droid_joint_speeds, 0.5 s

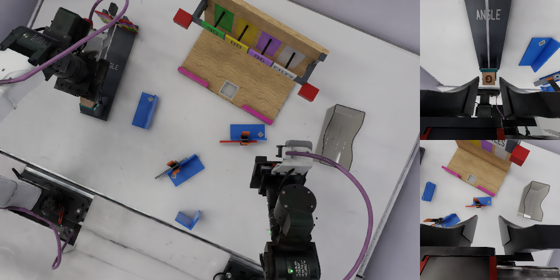R joints 22 69 51 -21 1 1, 323 -177 179, 73 28 -62, 36 -93 0, 53. L joints 0 104 79 -64 0 -6, 298 299 88, 0 0 -100, 8 -100 1, 52. Camera 288 -41 865, 3 1 -100, 39 -92 0

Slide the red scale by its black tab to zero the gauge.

[0.00, 0.00, 0.00, 0.00, 0.00, 0.00, 0.40, 0.00, -0.04, 0.17, -0.19, -0.01, 0.00, 0.43]
